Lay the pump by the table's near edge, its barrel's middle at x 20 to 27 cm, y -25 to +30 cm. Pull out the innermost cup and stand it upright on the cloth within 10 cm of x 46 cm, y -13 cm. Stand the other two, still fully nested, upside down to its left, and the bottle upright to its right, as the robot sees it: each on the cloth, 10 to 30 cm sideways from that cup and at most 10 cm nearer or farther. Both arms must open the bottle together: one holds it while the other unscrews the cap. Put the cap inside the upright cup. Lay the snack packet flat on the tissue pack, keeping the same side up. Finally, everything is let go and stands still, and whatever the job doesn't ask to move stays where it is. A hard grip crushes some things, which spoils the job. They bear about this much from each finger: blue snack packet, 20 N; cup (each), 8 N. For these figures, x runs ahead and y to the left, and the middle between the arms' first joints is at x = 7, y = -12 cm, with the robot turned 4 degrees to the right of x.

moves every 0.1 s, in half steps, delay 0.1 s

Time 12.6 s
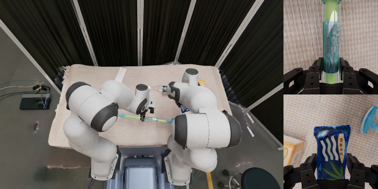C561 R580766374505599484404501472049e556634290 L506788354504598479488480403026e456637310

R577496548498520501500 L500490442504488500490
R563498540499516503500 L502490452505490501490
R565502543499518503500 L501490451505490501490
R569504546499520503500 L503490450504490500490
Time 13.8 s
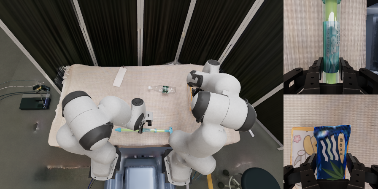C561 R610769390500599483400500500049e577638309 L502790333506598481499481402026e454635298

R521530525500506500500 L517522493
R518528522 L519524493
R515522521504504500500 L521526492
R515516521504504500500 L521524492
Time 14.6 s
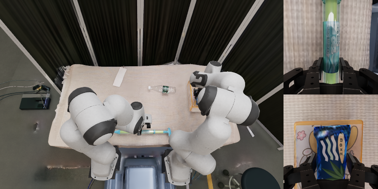C561 R614776392499598481400500504049e584642315 L500795332506598483501483401026e457636302

R509506520 L527514495
R506500518 L530510496
R506498518506500499500 L530506496
R505498516506498499500 L530504496
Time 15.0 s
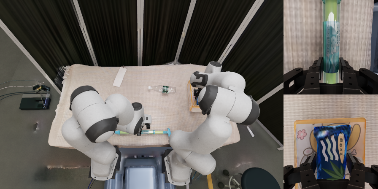C561 R615777393499598480400500505049e585642316 L500796332506598483501483401026e458637304

R505498516506498499500 L530504496
R505498513 L528504497
R502500508 L527504498
L518504499
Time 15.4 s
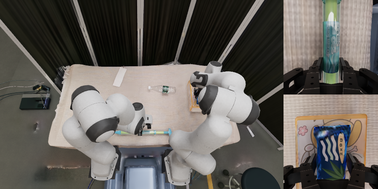C561 R615777394499599483400500505049e585642316 L502797332506598483500483401026e459637305

L509504499
hold
hold
hold
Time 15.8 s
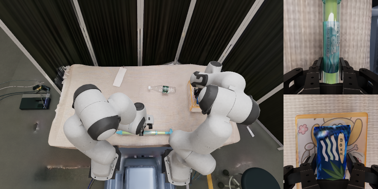C561 R615777395499599483400500505049e585643316 L504797332507598482500482402026e460637306

R499498498500500500531 L498500501500500500532
R499498498500500500531 L498500501500500500532
R499498498500500500528 L498500501500500500532
R499498498500500500520 L498500501500500500524
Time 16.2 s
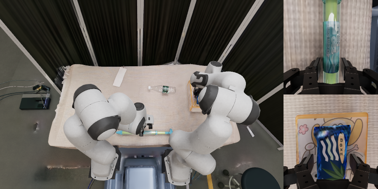C561 R615777395499599483400500505069e585643316 L504797332507598482500482402042e460637306

R499498498500500500511 L498500501500500500516
L498500501500500500508
hold
hold
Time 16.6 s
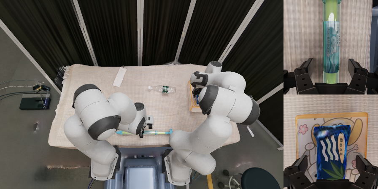C561 R615777395499599483400500505079e584642315 L504797332507598482500482402058e459637304

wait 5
R499470503 L496470505
R498442508 L494442510
R472414516503494512500 L474408531500510500524
R443394522507488524500 L454382552502520499524
R426404520508484530500 L433390567505526497521
R419422515509482532500 L418410569505532497513
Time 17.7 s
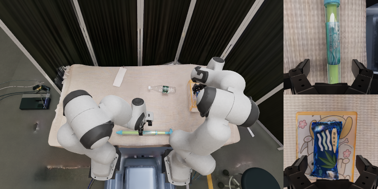C561 R610765398493599486400493500079e581640312 L502786338507598481492482402077e452635296

R420442510508482533500 L413434561505534497505
R419452508509482534500 L407454550503538498500
R416454510510482536500 L406462546502540499500
R424456510509484534500 L415468536502536499500
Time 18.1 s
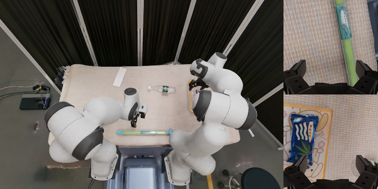C561 R599758401479597490403478490079e576638308 L491778348508598482474485405082e445634287

R421452512510484536500 L414470532502538499500
R416448515511482538500 L413472530502540499500
R425452514510484533500 L422474525502536499500
R421448516510482533500 L419476524501536497500
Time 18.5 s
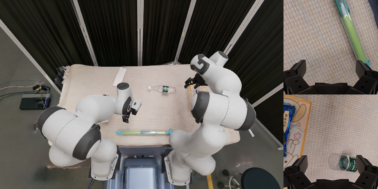C561 R587752402464593492409463480079e575637307 L480776355507598483456487411082e442634286

R416446515510482536500 L416476524501540497500
R423450515510484533500 L424478521500536500500
R419448515511482535500 L422478521502536499500
R415446517512482537500 L419478520501540497500
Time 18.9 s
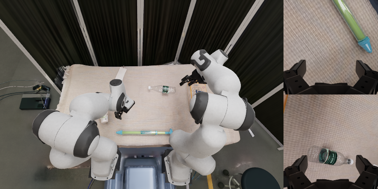C561 R577747405451587493418451471080e574637307 L470774359507598483440490421082e440634285

R421450516510484533500 L426480516499536498500
R418448518511482535500 L420480514499536498500
R413446518511480538500 L418482514501538497500
R421452519510482536500 L425484511499534498500
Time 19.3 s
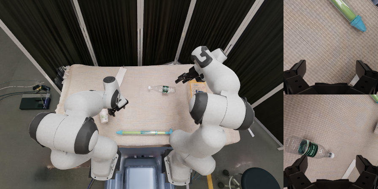C561 R566740406438578493429441461080e574637307 L460773363506598483425493434082e439634286

R415452522511482538500 L422486506499536498500
R410452525512480540500 L420490503499540498500
R419456524510482536500 L427492501499536498500
R416456526511482538500 L423496495499536498500
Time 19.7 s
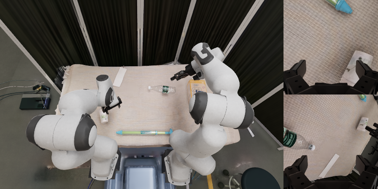C561 R555734408428569491443434452080e574638308 L450773365506598483414496449082e437634286

R417454525511482538500 L425500491499536498500
R419456524510482536500 L427502487499534498500
R440466521506486529500 L446502488498524501500
R448470519505488525500 L453504483498520501500
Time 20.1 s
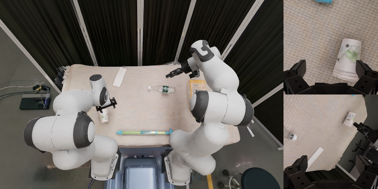C561 R545729410420559488456429445080e575639311 L441773366506598483407499463082e436634286

R453472518505488525500 L459506482498520501500
R455472517504490523500 L459508482498518501500
R456474516503490521500 L461508481498516501500
R460476514502492520500 L465508484499514503500
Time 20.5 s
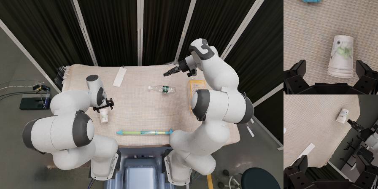C561 R541726411416553486463427442080e577640313 L437774365506598483404501472082e435634286

R463478512501492518500 L469508486499512503500
R466478513503492517500 L471508487499510503500
R468480512503492517500 L471508487499510503500
R466478513503494517500 L470508488499510503500
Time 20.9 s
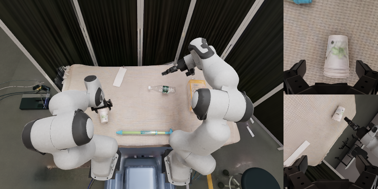C561 R538725412415550485468427440080e577640314 L435774364505598482403501477082e435634286

R472482512502494515500 L475506489499508503500
R476484510501496513500 L481506491
R482488508500496512500 L483504491
R483488507499496510500 L484504493
